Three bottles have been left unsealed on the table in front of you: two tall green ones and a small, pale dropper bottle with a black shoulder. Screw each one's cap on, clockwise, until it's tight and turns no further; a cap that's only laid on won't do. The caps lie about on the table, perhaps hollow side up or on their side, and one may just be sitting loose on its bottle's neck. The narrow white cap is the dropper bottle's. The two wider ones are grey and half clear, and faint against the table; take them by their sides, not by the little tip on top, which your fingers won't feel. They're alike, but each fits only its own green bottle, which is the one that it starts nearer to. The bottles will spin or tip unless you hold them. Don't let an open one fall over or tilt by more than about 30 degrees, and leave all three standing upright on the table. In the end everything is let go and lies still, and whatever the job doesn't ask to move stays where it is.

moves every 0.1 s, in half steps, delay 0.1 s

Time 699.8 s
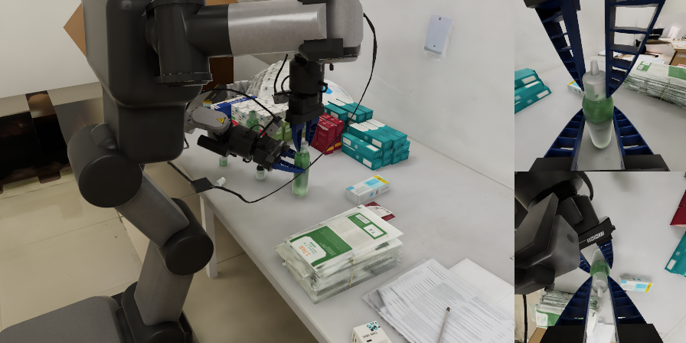C531 R531638505499600499577501564029e536542448 L535652504590522462461500408043e411617547

R501500501501542499490
R501500501501542499490
R501498501500542500490e500488506
R501500501500542500490e498486507
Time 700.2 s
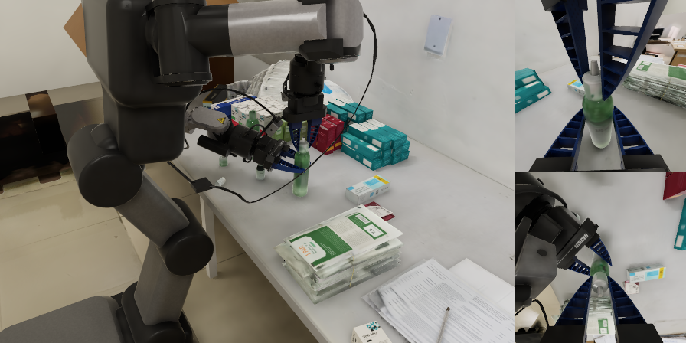C531 R531638505499600499593501537029e536541448 L535652504590522462461500408043e411617547

R503500503499542499490
R503502503501542499490
R503502503501542499490
R503500503500542500490
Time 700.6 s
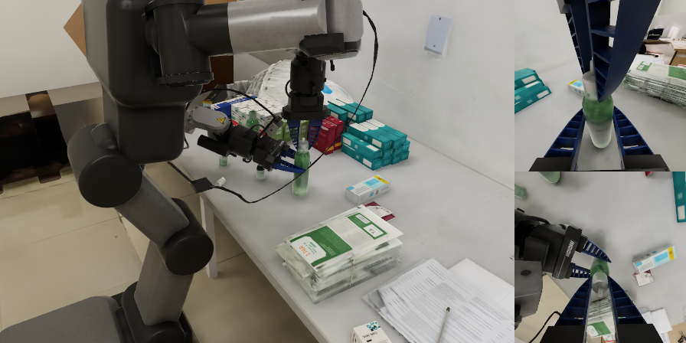C531 R531638505499600499600501506029e535540449 L535652504590522462461500408043e411617547

R503500503500542500490
R504498502501542499490
R500500500500500500490
R500500500500500500490
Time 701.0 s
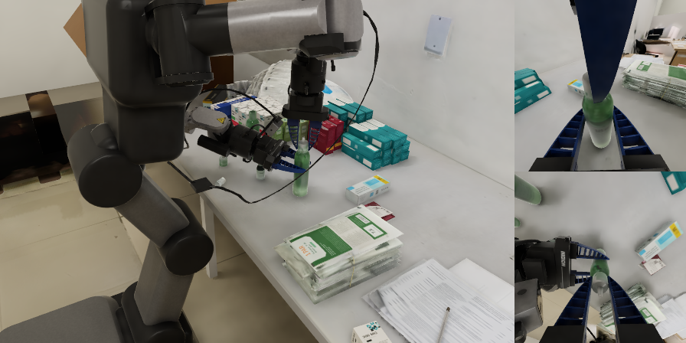C531 R531638505499600499598501481029e535540449 L535652504590522462461500408043e411617547

R500500500500510500490
R501498501
hold
hold
